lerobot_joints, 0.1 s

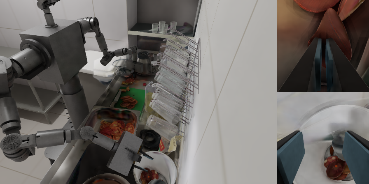R joints 152 -51 10 75 19 -35 -88, 664 -439 213, 85 7 -52, -18 -90 -40, 45. L joints -98 -81 98 -106 -10 113 94, 335 477 19, -1 0 -100, -96 27 1, 4. Camera 726 -793 888, -21 75 -63, 96 27 0
{"right_j1.pos": 152.4, "right_j2.pos": -51.4, "right_j3.pos": 10.2, "right_j4.pos": 74.7, "right_j5.pos": 19.2, "right_j6.pos": -34.7, "right_j7.pos": -87.5, "right_grip.pos": 55, "left_j1.pos": -97.9, "left_j2.pos": -81.5, "left_j3.pos": 98.3, "left_j4.pos": -105.6, "left_j5.pos": -10.2, "left_j6.pos": 112.5, "left_j7.pos": 94.5, "left_grip.pos": 5}

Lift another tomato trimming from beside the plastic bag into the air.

{"right_j1.pos": 152.1, "right_j2.pos": -51.5, "right_j3.pos": 10.3, "right_j4.pos": 74.6, "right_j5.pos": 18.8, "right_j6.pos": -34.6, "right_j7.pos": -87.3, "right_grip.pos": 56, "left_j1.pos": -98.0, "left_j2.pos": -81.4, "left_j3.pos": 98.1, "left_j4.pos": -105.3, "left_j5.pos": -10.3, "left_j6.pos": 111.7, "left_j7.pos": 94.9, "left_grip.pos": 5}
